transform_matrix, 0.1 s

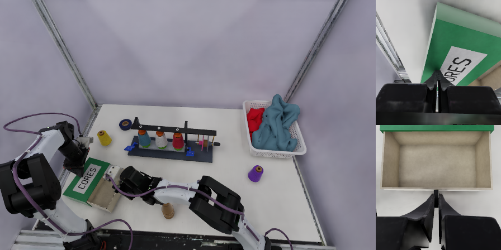R 206 238 51, 20 81 -55, 97 -25 0, 8. L 262 429 76, 0 0 -100, 3 -100 0, 0. Camera -73 -54 849, 63 3 -77, 5 -100 0
right matrix: 0.138 0.969 0.204 0.206 0.533 -0.247 0.809 0.238 0.835 -0.003 -0.551 0.051; gripper: 0.008
left matrix: 1.000 0.030 0.003 0.262 0.030 -1.000 -0.003 0.429 0.003 0.003 -1.000 0.076; gripper: 0.000

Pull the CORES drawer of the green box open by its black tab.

right matrix: 0.150 0.969 0.199 0.206 0.549 -0.249 0.798 0.233 0.822 -0.010 -0.569 0.049; gripper: 0.000
left matrix: 0.999 0.030 -0.023 0.256 0.030 -0.999 -0.012 0.425 -0.023 0.011 -1.000 0.069
